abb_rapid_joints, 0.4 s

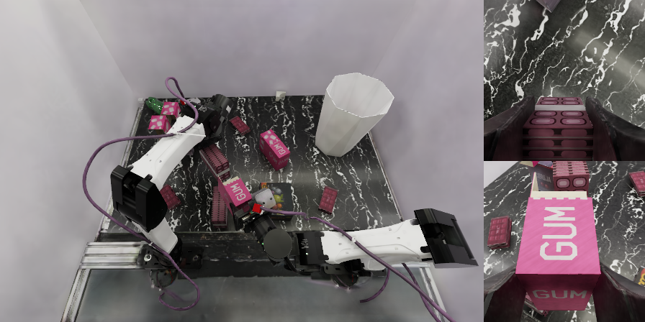R joints 92 79 45 27 59 12, 128 70 243, 84 54 -6, 53 -84 -9, 54. L joints -27 98 93 -66 -35 -54, 358 213 201, 48 40 -78, 58 -81 -6, 48. Camera -103 45 850, 51 4 -86, 3 -100 -2
T_ROB_R: MoveAbsJ [92.1,79.0,44.8,26.9,59.4,11.9], vmax, fine, tool0;
T_ROB_R: g_MoveTo 53.9;
T_ROB_L: MoveAbsJ [-27.4,98.0,93.3,-66.1,-35.1,-54.2], vmax, fine, tool0;
T_ROB_L: g_MoveTo 47.9;

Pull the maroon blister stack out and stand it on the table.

T_ROB_R: MoveAbsJ [92.4,80.1,42.5,22.5,60.3,13.5], vmax, fine, tool0;
T_ROB_R: g_MoveTo 13.8;
T_ROB_L: MoveAbsJ [-26.3,99.2,96.0,-66.1,-29.7,-52.2], vmax, fine, tool0;
T_ROB_L: g_MoveTo 3.9;
